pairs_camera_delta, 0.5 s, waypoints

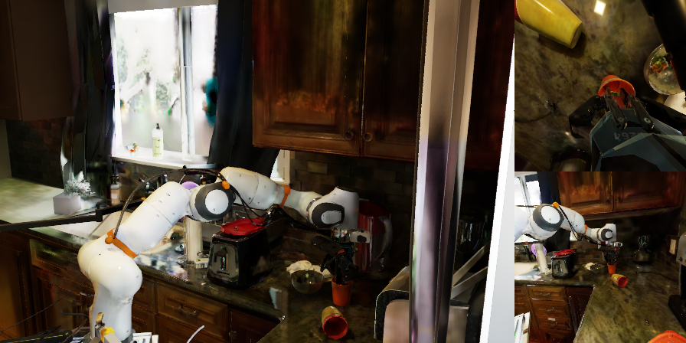R 293 390 1658, -1 98 21, -51 -18 84, 28. Camera 810, 0 -98 -22

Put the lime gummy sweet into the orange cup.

position x=+0 y=+13 z=+4 rotation rx=+0.2 ry=-0.1 rz=-0.2 grip=-27
